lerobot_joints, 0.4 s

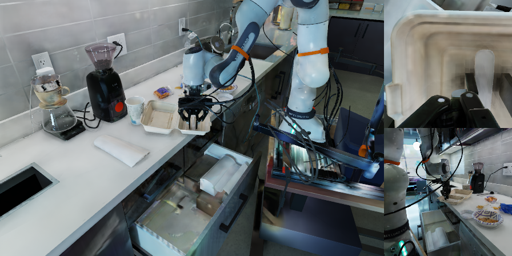R joints 10 11 19 -133 -7 144 107, 456 254 22, 0 0 -100, 96 29 0, 24. Camera 173 1139 630, 26 -79 -56, -95 -31 0
{"j1.pos": 9.8, "j2.pos": 11.0, "j3.pos": 19.0, "j4.pos": -133.2, "j5.pos": -7.4, "j6.pos": 143.9, "j7.pos": 106.8, "grip.pos": 28}

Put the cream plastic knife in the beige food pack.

{"j1.pos": 9.0, "j2.pos": 7.4, "j3.pos": 19.7, "j4.pos": -132.9, "j5.pos": -4.9, "j6.pos": 140.1, "j7.pos": 103.9, "grip.pos": 28}
